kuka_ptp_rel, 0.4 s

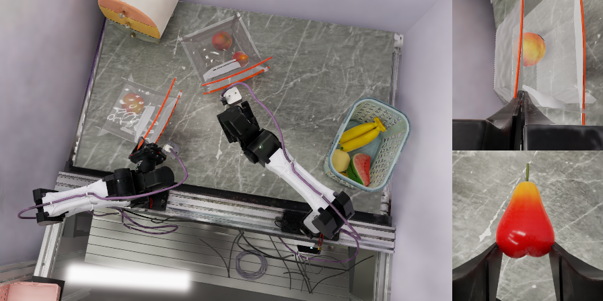R joints 55 92 86 -44 16 11, 269 3 207, 59 33 -74, 58 -81 9, 50. L joints -67 29 33 -60 -65 -2, 172 289 181, 93 13 -35, -18 -67 -72, 2. Camera -52 -11 1371, 19 3 -98, 17 -99 0

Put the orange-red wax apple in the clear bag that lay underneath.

R: PTP_REL {A1 -0.07, A2 12.08, A3 -3.47, A4 23.51, A5 -20.14, A6 -12.67}
R: GRIP(46.4)
L: GRIP(0.6)
